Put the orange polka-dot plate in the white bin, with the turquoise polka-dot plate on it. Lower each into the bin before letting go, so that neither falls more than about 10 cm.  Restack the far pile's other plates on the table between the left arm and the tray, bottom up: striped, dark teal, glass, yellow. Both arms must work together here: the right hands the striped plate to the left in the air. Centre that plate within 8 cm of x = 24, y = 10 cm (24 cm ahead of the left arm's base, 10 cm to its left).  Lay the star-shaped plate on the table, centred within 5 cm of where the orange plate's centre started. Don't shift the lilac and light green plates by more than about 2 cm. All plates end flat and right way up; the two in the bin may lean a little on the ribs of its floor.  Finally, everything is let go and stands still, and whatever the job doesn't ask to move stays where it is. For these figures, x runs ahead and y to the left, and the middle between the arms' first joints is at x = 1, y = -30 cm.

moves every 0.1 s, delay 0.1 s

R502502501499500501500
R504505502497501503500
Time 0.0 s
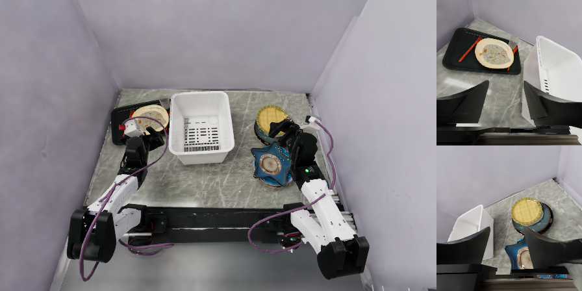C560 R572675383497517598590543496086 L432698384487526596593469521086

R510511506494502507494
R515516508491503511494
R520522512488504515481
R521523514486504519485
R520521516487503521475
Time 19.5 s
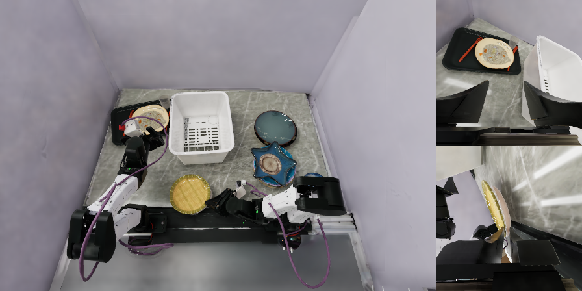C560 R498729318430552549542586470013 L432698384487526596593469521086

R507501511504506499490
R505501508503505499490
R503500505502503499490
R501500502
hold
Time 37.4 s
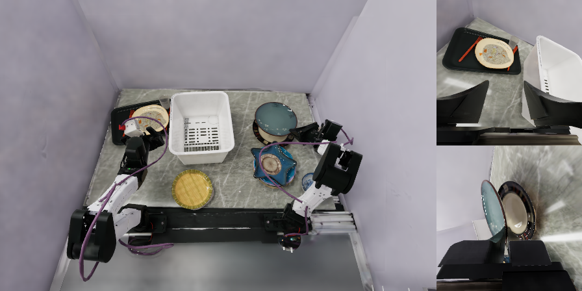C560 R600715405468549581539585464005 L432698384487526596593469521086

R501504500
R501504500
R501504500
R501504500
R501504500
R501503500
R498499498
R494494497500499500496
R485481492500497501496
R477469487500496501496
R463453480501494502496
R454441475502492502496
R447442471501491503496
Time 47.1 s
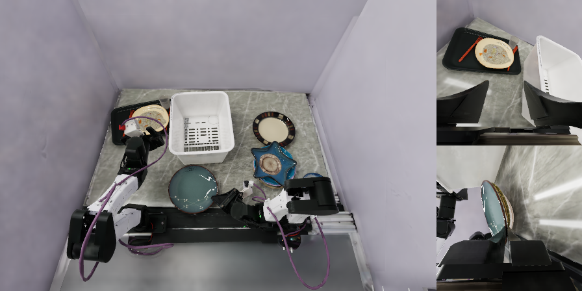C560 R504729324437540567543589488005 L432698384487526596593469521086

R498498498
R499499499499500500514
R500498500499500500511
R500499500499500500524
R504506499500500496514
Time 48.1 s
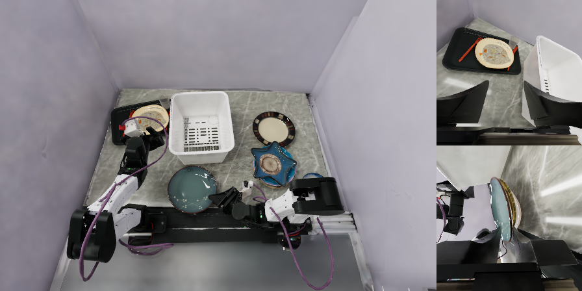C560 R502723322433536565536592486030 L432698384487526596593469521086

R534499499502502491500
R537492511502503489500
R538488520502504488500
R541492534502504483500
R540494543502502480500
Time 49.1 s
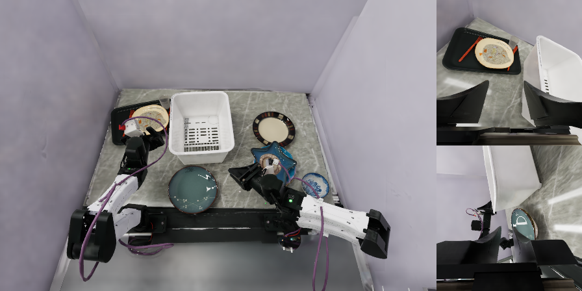C560 R523699344440530574528595485030 L432698384487526596593469521086

R521512511497492490500
R529510520497495492500
R522510514497495492500
R519511508497493493500
R520512507497492495500
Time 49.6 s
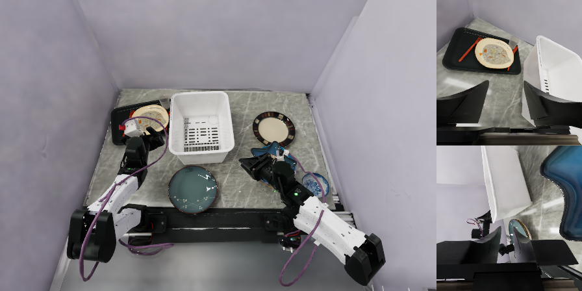C560 R534698353443532576532593484030 L432698384487526596593469521086

R529514514496494495500
R524513511496495496500
R520513507497493497500
R521508506498492498500
R529505511500495499500
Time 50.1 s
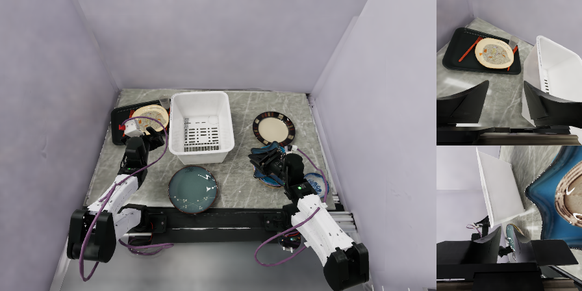C560 R545701360445536576533592480030 L432698384487526596593469521086

R524504510500496499500
R522502507501494499500
R524501507502493500500
R533500511502496500500
R526501509502496500500
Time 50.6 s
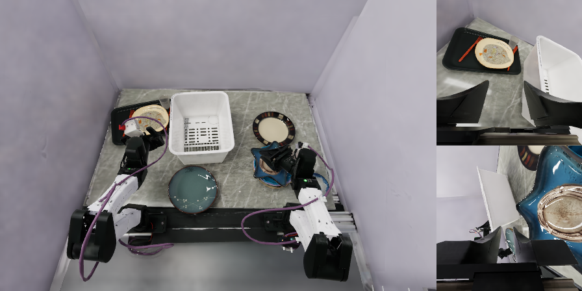C560 R559702366449537577531592476030 L432698384487526596593469521086

R523501506502495500500
R526501505503495500500
R535500508503497500500
R529500506503497500500
R526501505502496500500
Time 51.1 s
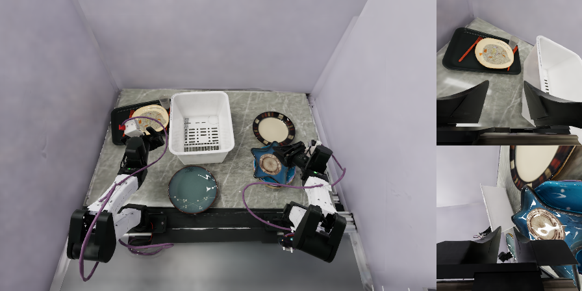C560 R573704372452537580528593474030 L432698384487526596593469521086

R526503504502496501500
R535503507502497501500
R528505505
R525508505500497502500
R524511505500497503500
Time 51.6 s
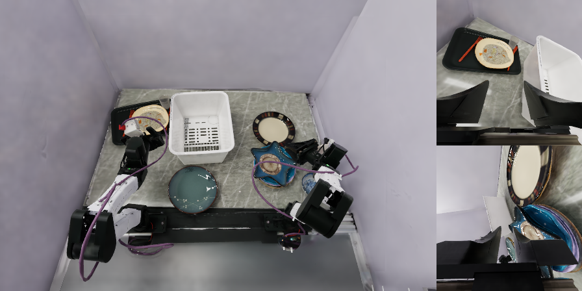C560 R587704376455536582527593474030 L432698384487526596593469521086

R532514508500499504500
R525512505500499503500
R521515507501499502500
R518518510502499502500
R522524515502500503500
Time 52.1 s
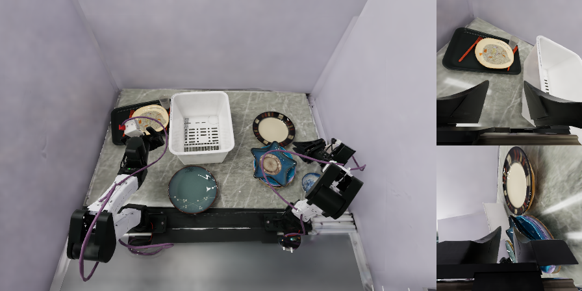C560 R598709381457536583523593472030 L432698384487526596593469521086

R520528516501501503500
R514524515
R508518514
R506515512502500501500
R503511508
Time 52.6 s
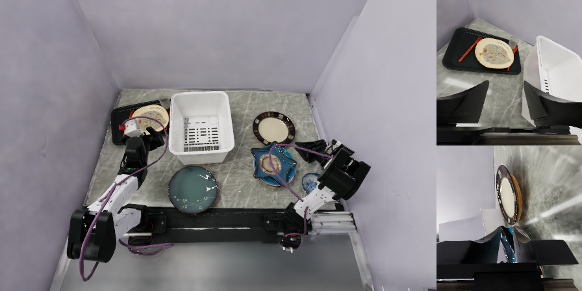C560 R605719387458535584521594472030 L432698384487526596593469521086

R499510507
R497510506
R495512506
R496513505498500503500
R496513505498500503500
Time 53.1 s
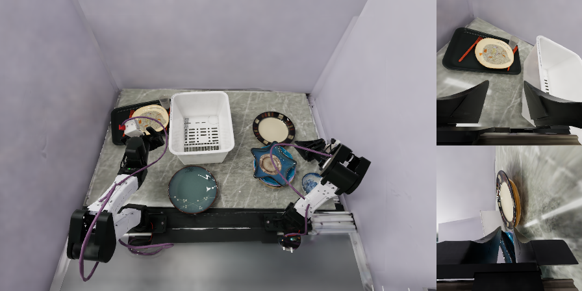C560 R606722390459533585522594474030 L432698384487526596593469521086

R496512504498500502500
R495512503
R495510501498499502500
R496509500498499502500
R496508498497499503500
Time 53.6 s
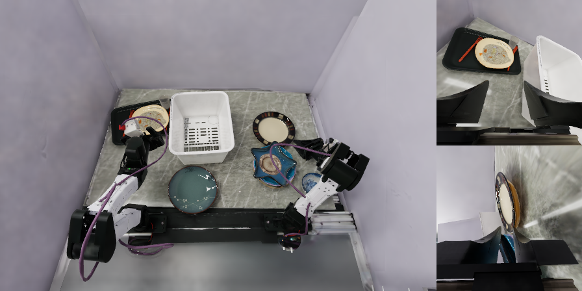C560 R605723392459532585522594475030 L432698384487526596593469521086

R496508497497500502500
R496508497497499502500
R496508497497499502500
R496508497497499503500
R497506497497499502500
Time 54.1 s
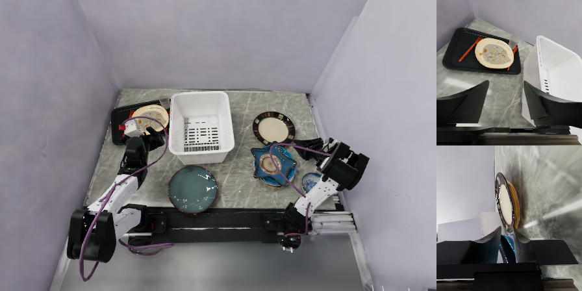C560 R605724392459532585521594475030 L432698384487526596593469521086

R497504497498499502500
R498502498
R498501498
R498501499
R499500499
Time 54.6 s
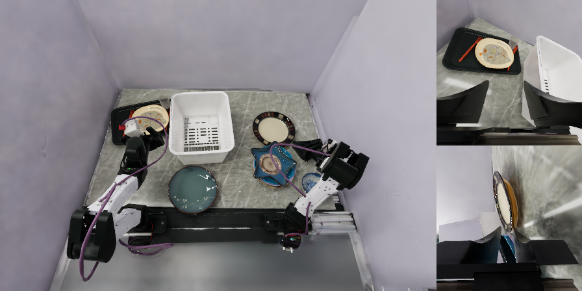C560 R605725392458533585520594473030 L432698384487526596593469521086

hold
hold
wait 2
R498500501
R497501502
R495502504501500500500
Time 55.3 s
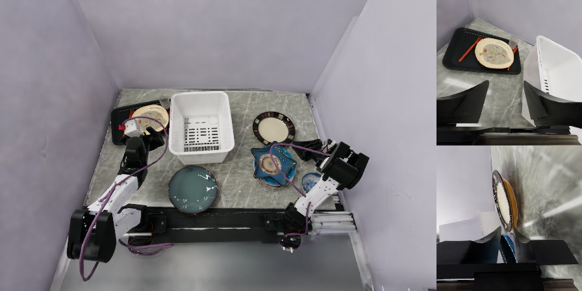C560 R604726391458534584519594472030 L432698384487526596593469521086

R494503506502500500500
R495502508503501500500
R497502507503502501500
R498501506502503501500
R498501505502503500500
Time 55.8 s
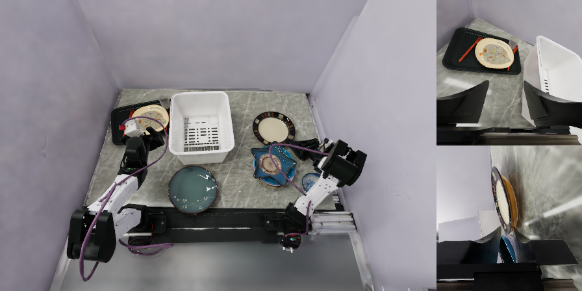C560 R602727393455532584519595474030 L432698384487526596593469521086

R499500503501503500500
hold
R501502499500503501500
R501503499499503501500
R501503499499503500500
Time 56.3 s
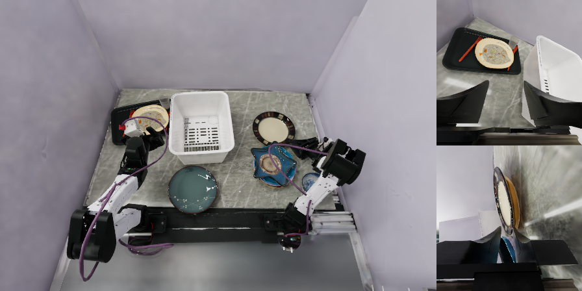C560 R601727394455530584520595476030 L432698384487526596593469521086

R501503499499503500500
R502501500
hold
hold
hold
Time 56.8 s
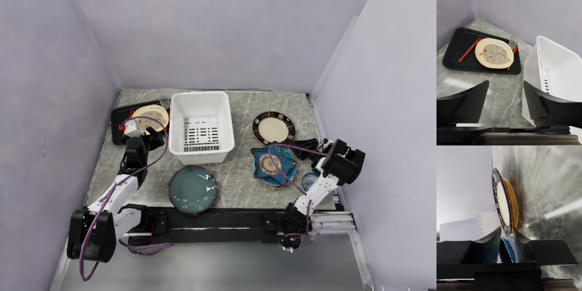C560 R601727394457531585519595475030 L432698384487526596593469521086

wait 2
R499500501
R498500502
R496501504
R494502506
R493503508
R493504509
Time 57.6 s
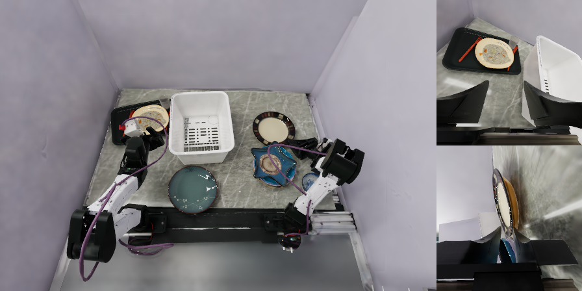C560 R600727395457531585519595475030 L432698384487526596593469521086

R496503508
R497502508
R496502509
R495503510
R495503510
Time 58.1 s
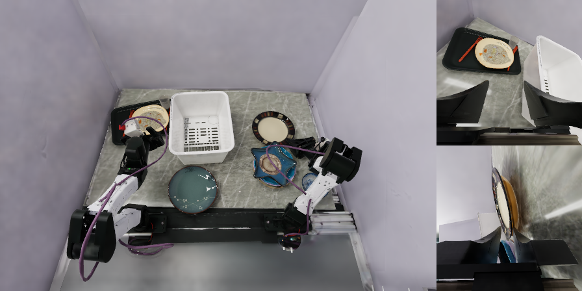C560 R598728397457531585518595474030 L432698384487526596593469521086

R496502510
R499500509
R500498508
R501497507
R502496507
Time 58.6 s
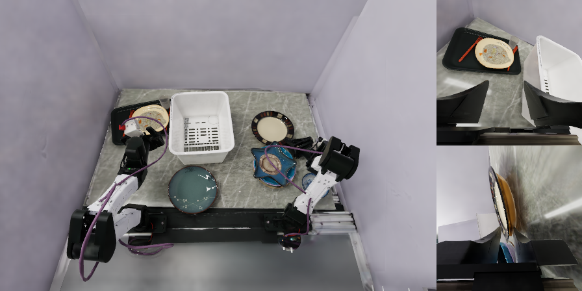C560 R597730398457532585518595473030 L432698384487526596593469521086

R502496507
R502496507
R502496507
R501496506
R501496504
R501497502
R500497501
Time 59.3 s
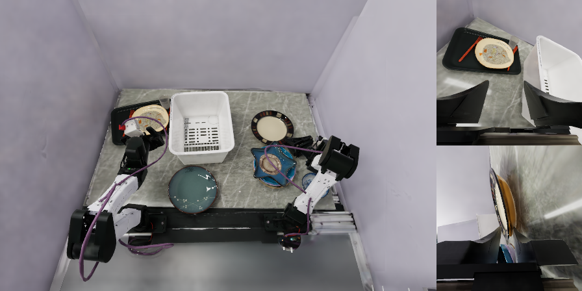C560 R597730399458532585518595473030 L432698384487526596593469521086

R500497500
R500498500
R500498500
R500498500
hold
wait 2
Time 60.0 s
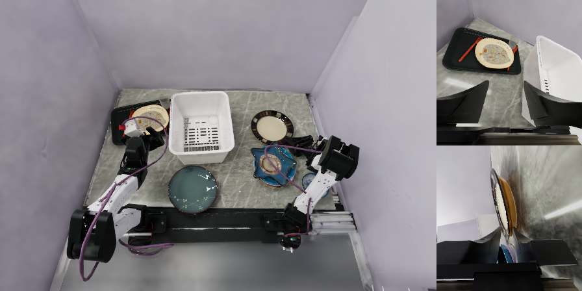C560 R597730400458532585519595474030 L432698384487526596593469521086

R500500499500500501495
R500500499500500501495
R500502499500500501482
R500504498500500501485
R500507498499500501486
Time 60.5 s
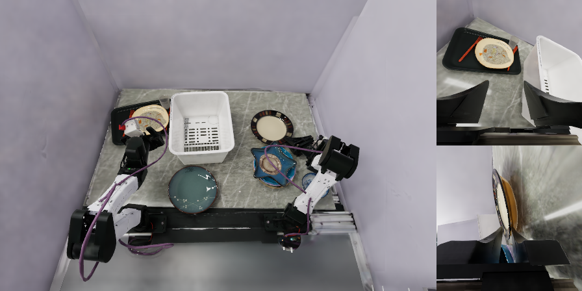C560 R597729400458530585519595476017 L432698384487526596593469521086

R500507497
R499505497498500501490
R499503498499500501493
R499503498
R500503498
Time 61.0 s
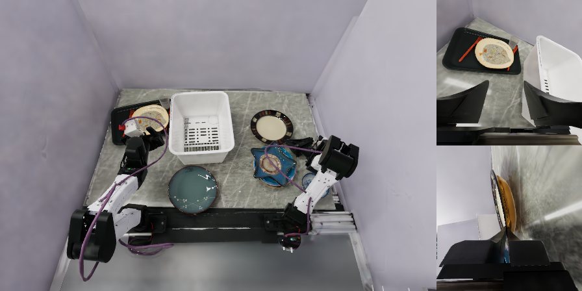C560 R597730400458531585519595475004 L432698384487526596593469521086

R500503498
R501503495
R503502492
R505502488
R508502485
R506502486
R502501488
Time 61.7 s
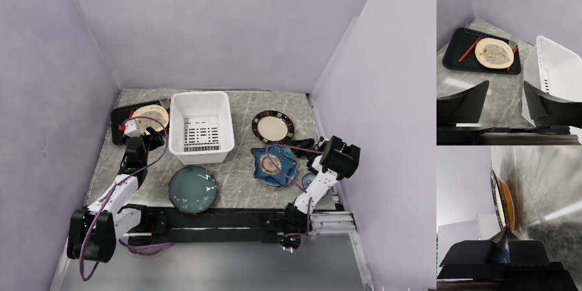C560 R599730399458530586519595475004 L432698384487526596593469521086

R499501491
R498501492
R498501492
R498501492
R498501492499499501520
R498501494498499501520
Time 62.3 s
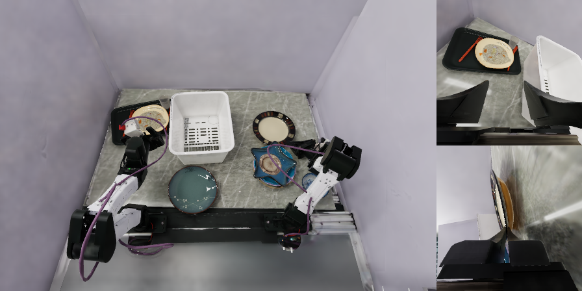C560 R600731397458530585519595476004 L432698384487526596593469521086

R499501496498499500518
hold
hold
R501502502
R501501502
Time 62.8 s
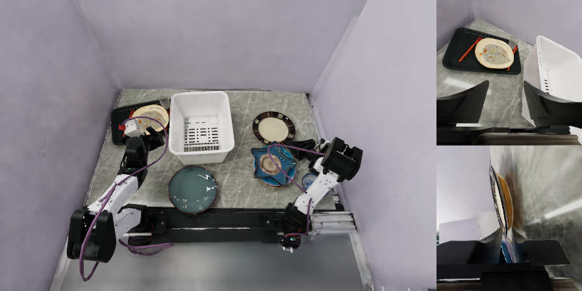C560 R599731395456531584518595475023 L432698384487526596593469521086

R500501505
R499501507
R497502510
R496504514
R496504514
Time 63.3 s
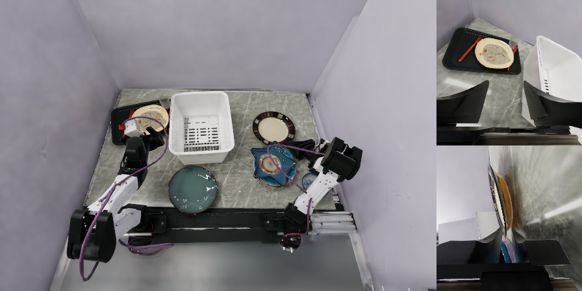C560 R598731396456531584518595474023 L432698384487526596593469521086

R499503513
R502504510501503500500
R504505508500503501500
R503505507500503501500
R503505506
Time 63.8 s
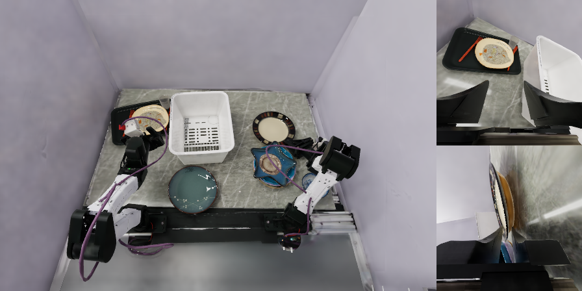C560 R597731397455531584520595475023 L432698384487526596593469521086

R503504506
R502503506
R501501505500501500487
R501499503501501500487
R500499501501500500486
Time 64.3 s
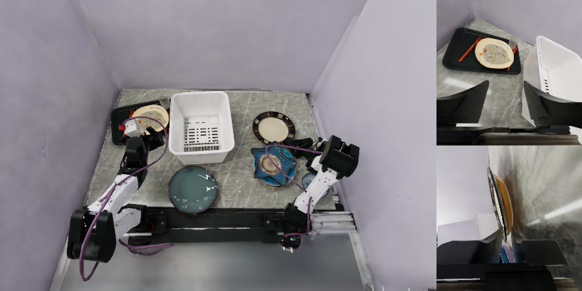C560 R598732399457531585518595474015 L432698384487526596593469521086

R500500500500500500495
R500497500500500500492
R500495501
R501487505
R501479509
R502468512
